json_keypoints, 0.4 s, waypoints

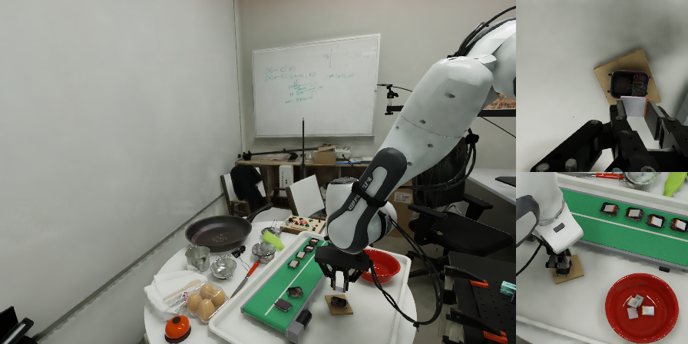R 499 55 72, 1 -7 -100, 99 16 0, 26. Camera 331 745 604, 53 -81 -24, -84 -54 -4
{"arm": {"points": [497.8, 63.7, 191.2, 476.2, 51.4, 71.6, 521.8, 58.9, 71.5]}}

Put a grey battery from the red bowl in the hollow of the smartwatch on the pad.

{"arm": {"points": [496.8, 68.6, 177.3, 487.6, 60.1, 57.5, 507.4, 62.5, 57.5]}}
